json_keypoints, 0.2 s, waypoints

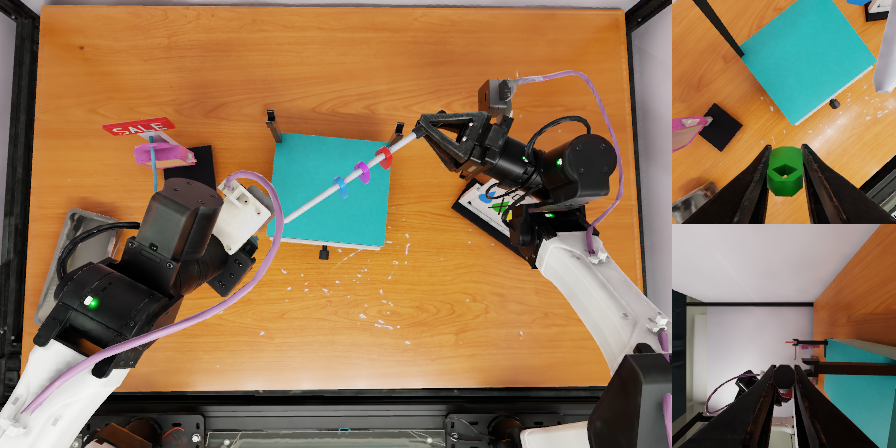R 474 -134 215, 41 91 0, -2 1 -100, 14. L 331 118 170, 30 -28 -91, -66 -75 1, 28. Camera 298 -3 755, 8 -2 -100, 0 -100 2
{"right": {"points": [425.1, -243.3, 215.1, 474.9, -134.1, 231.9, 474.0, -133.8, 197.5]}, "left": {"points": [294.3, 151.4, 279.8, 314.8, 100.4, 170.5, 346.3, 136.1, 170.1]}}

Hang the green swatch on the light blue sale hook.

{"right": {"points": [425.1, -243.3, 215.1, 474.7, -134.0, 224.7, 474.2, -133.9, 204.7]}, "left": {"points": [297.2, 187.7, 280.4, 337.2, 151.9, 171.1, 350.6, 191.1, 171.0]}}
